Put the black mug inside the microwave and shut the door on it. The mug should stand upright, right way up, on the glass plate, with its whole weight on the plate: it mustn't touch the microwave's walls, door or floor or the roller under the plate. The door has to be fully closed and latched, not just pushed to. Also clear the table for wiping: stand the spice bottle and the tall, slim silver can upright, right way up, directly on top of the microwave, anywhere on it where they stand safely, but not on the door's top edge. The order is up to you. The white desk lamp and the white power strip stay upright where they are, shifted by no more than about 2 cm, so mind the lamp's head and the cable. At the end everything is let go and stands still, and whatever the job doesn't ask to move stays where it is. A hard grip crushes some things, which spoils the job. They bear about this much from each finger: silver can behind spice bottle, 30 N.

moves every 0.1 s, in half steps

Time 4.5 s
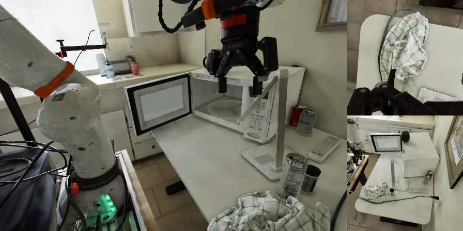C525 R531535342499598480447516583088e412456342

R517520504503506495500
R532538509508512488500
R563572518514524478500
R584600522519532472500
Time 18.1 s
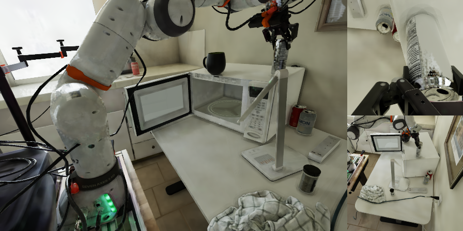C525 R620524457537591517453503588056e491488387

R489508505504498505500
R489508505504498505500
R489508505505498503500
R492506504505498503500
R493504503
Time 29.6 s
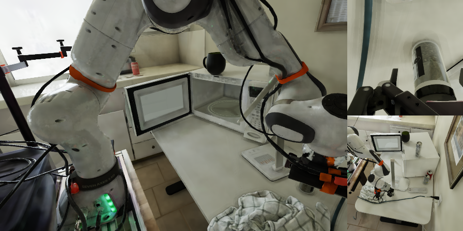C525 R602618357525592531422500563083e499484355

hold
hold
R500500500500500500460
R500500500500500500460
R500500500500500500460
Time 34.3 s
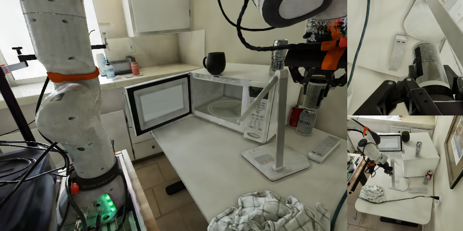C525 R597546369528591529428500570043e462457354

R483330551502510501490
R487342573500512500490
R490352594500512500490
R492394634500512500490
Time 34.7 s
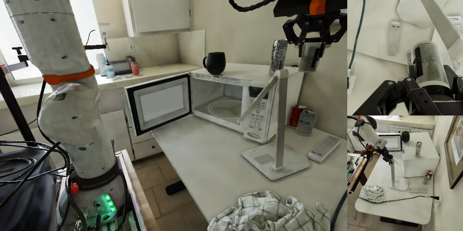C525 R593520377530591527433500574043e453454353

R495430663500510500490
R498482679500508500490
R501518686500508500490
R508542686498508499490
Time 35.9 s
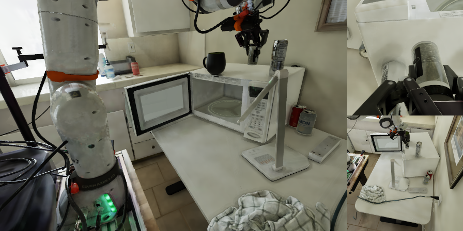C525 R586527455531592522442500582042e466461373

R529566594503502495490
R528572559
R526570537
R521558526
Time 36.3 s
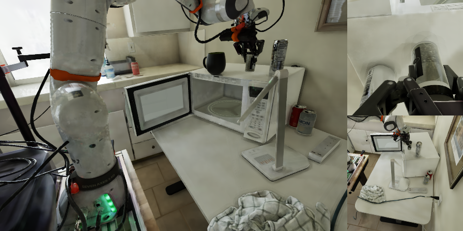C525 R588536462532592521443500582042e470465378

R516548520505500496490
R511532517505500496490
R507520514
R507512514
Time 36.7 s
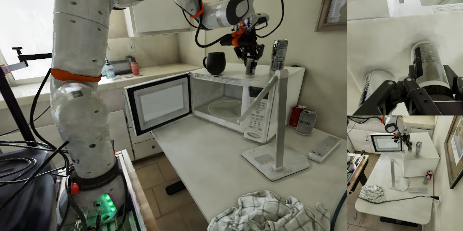C525 R589540463532592522444500583042e472466379

R506510513
R504512512
R503510509
R500506507
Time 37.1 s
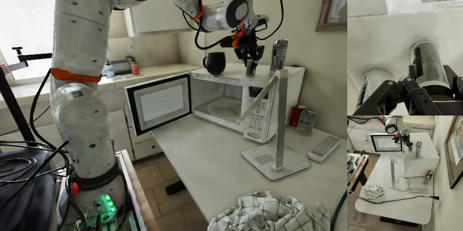C525 R590541464533591523443500582042e472467379

R499502504
hold
hold
hold
hold
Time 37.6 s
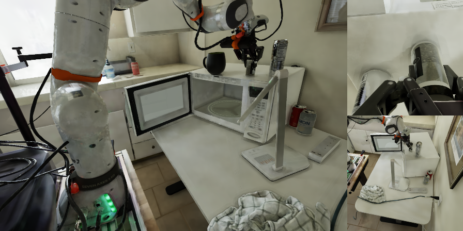C525 R590541464533591523443500582042e472467379

R500498500500500500528
R500498500500500500528
R500498500500500500528
R498498499500500500521
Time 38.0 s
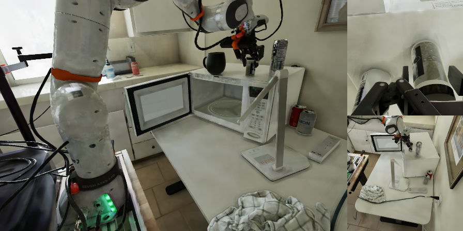C525 R590541464534591523443500582062e472467379

R498498499499500502513
hold
hold
hold
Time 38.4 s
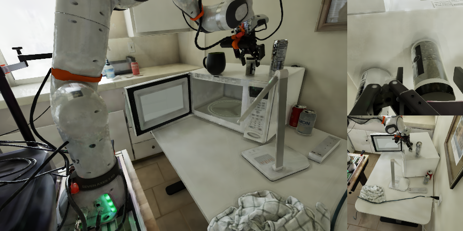C525 R590541464534591524443500582071e472467379

hold
R498502496
R498502496
hold
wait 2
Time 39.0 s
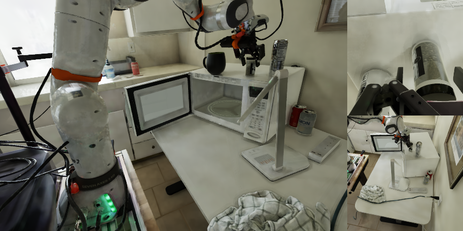C525 R590541464533592523443500582071e472467379

hold
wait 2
R492476494
R483454489
R463412483
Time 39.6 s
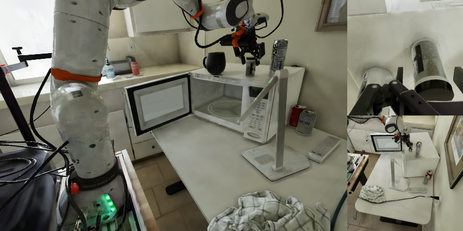C525 R589538464533592523443500582071e471466378

R446380476
R427378490504502483500
R416390507508504469500
R400420527509508458500
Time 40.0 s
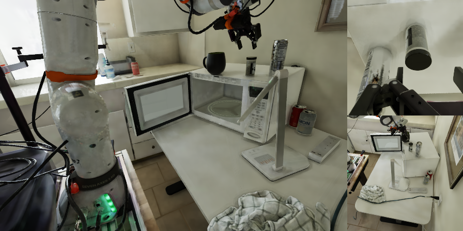C525 R582519464541588524444503583071e462460373

R387444543513508451500
R380464550516508448491
R379474549517508449491
R380488547517506449480
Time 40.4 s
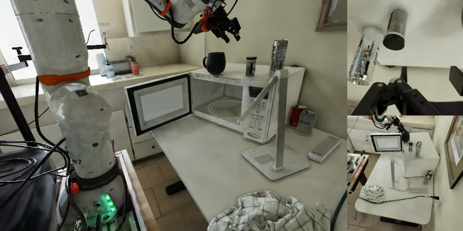C525 R568511472565572524452514587060e450455367

R381496548519506450487
R384508548521504451473
R387514550519502453482
R403518541516502462475
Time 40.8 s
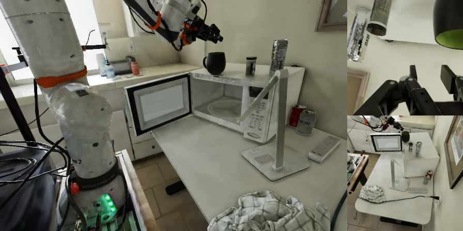C525 R553510481583550526460519590035e444454365

R421516529512502472484
R447512515507502483493
R467508502504500491500
R482508495
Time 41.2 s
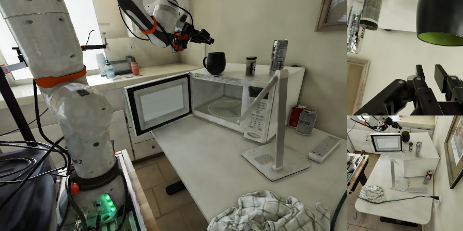C525 R547510484588540526464519591023e442453366

R486510493
R484512494
R484514494
R486512496
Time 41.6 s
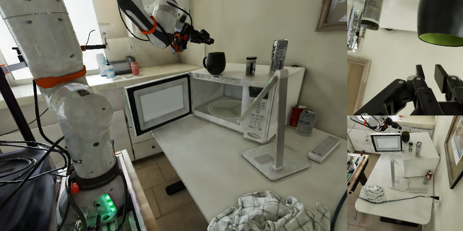C525 R546511484588540526464519591023e441453365

R488508497
R493504500
hold
hold
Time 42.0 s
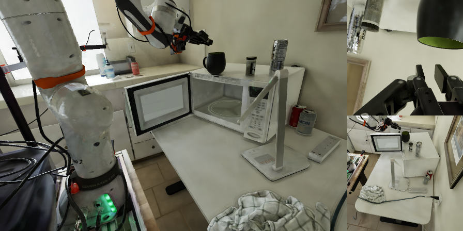C525 R545511483588540526464520591023e440453364

R502502504
R502502504
R501502506
R499502504
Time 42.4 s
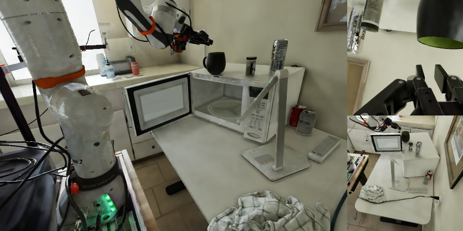C525 R545511483588540527463520591023e440453364

hold
hold
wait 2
R521512502
R539524499
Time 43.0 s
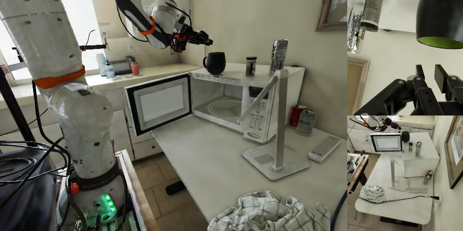C525 R545512483588539527463520591023e441453365

R556538499
R569546501
R563542506
R556534513
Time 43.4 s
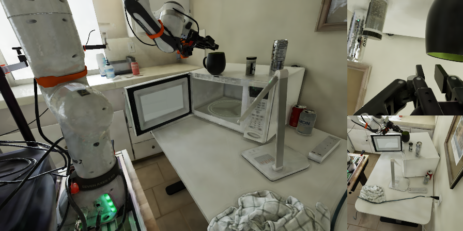C525 R552518481588540527463520591023e445454367

R544528517
R537524520
R534524521
R536524519
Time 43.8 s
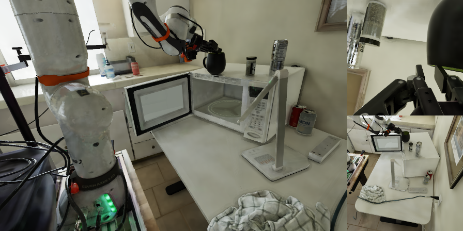C525 R556522482588540527463520591023e448455370

R529518517
R523512513
R518508509
R516506506
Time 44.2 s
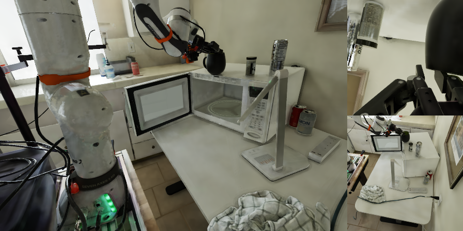C525 R557523483588539527463520591023e450456371

R514504504
R514504504
R514504504
R509504504
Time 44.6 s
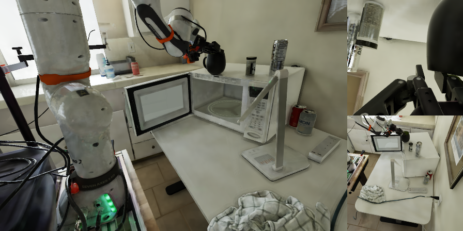C525 R559524484588540527463519591023e451456372

R504502505
R499502504
R495502504
R496500502
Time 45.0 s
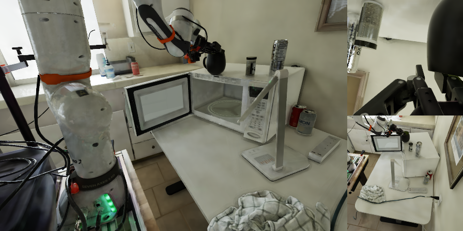C525 R560524484588540527463519591023e452456372

R496500499
hold
hold
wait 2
R499500497500500500477
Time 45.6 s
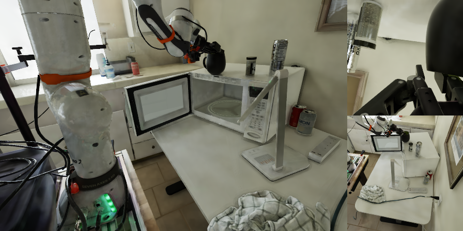C525 R559524484588540527463519591021e452456372

R499500497500500500477
R499500497500500500480
R499500497500500500489
R501500496500500500494
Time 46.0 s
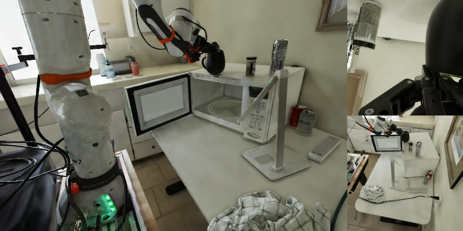C525 R559524485587540527463519591006e452457372

R501500496500500500494
R501500496500500500494
R501500496
R501500496
R501500496
R501500496
R501484496
R501468496
R501454496
R498440496
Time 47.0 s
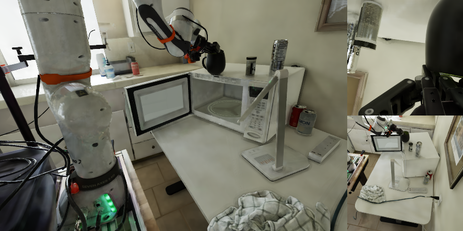C525 R560524484587541527463519591006e451456372

R496440499
R496444502
R497452505
R497460505
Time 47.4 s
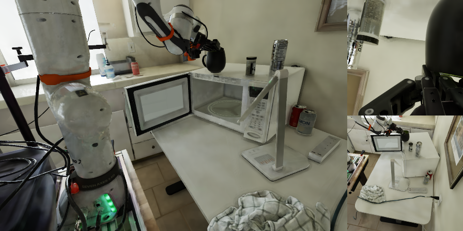C525 R560521483587541527463519591006e451456371

R497462505
R497462505
R498464506
R498472506
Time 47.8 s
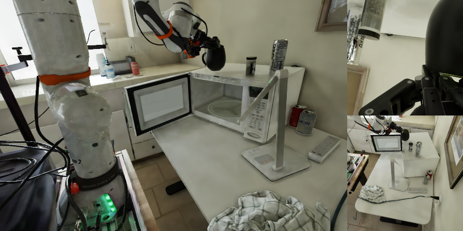C525 R559518483587540527463519591006e450456370

R498486506
R499498504
R499506504
R499506504
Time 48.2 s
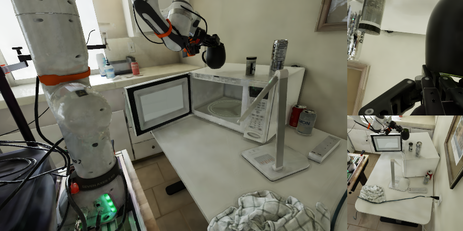C525 R559516484588540528463519591006e449455370

R482506488
R462504470
R431504442
R405498415
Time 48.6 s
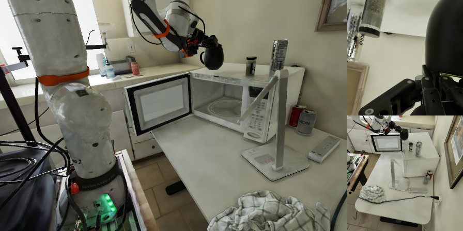C525 R557517483587540528462520590006e448455369

R388508397
R381518387
R403566400
R429608419
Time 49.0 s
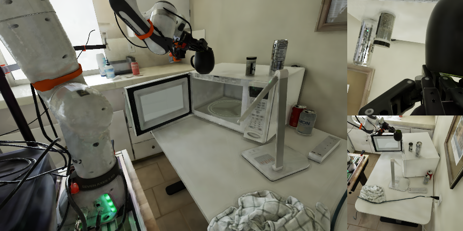C525 R541521471587541528461520590006e436452359

R462642446
R486660464
R502662479504504498494
R507664493505504496494
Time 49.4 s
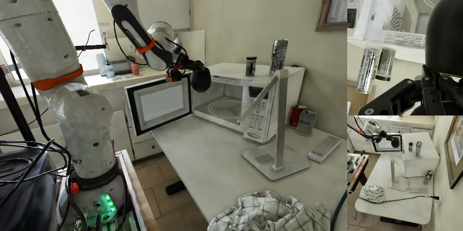C525 R537541465586542528461521590006e436452360

R512662501505504496494
R513662506505502496494
R524646521505502496494
R537628534508500496494
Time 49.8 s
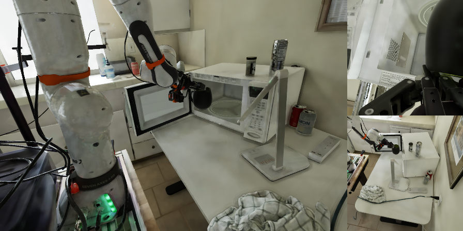C525 R538568463587543526462522590006e450456373

R559594556508500496494
R574568573508500496494
R587544582508500496494
R598530584508500496494
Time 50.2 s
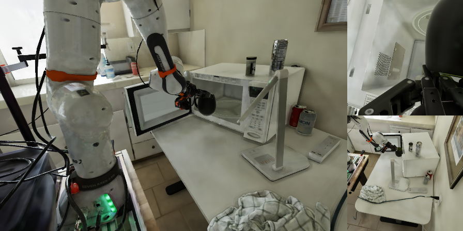C525 R546578472587542526463521590006e461463383

R602522582508500496494
R603522580505498496494
R601524579
R598526580
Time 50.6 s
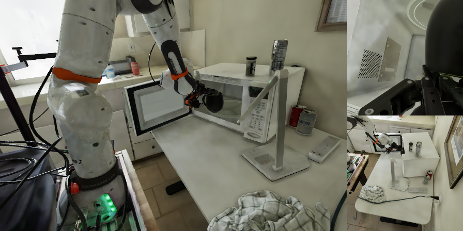C525 R560580482588540526464520591006e470471390

R587526572
R575526564
R561526553
R552526544
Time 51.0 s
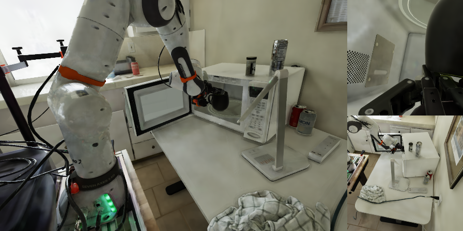C525 R569583490588540526464520591006e477478395

R542528538
R538528533
R528532523
R521532516
